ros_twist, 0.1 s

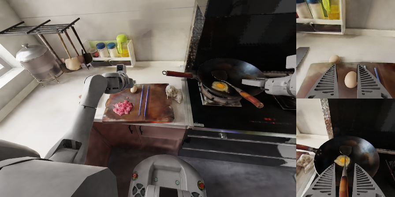R 509 -349 257, 78 13 -61, 17 -99 0, 54. L 630 284 113, 73 8 -68, 11 -99 1, 60. Base. Head 9 51. Camera 46 33 663, 62 15 -77, 13 -99 -9

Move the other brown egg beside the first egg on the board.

right_twist: {linear: {x: 0.000, y: 0.000, z: 0.000}, angular: {x: 0.00, y: 0.00, z: 0.00}}
right_gripper: {position: 0.055}
left_twist: {linear: {x: 0.108, y: 0.072, z: 0.001}, angular: {x: -0.03, y: -0.01, z: -0.05}}
left_gripper: {position: 0.065}
cmd_vel: {linear: {x: 0.000, y: 0.000}, angular: {z: 0.00}}
head: {pan: 0.00, tilt: 0.00}
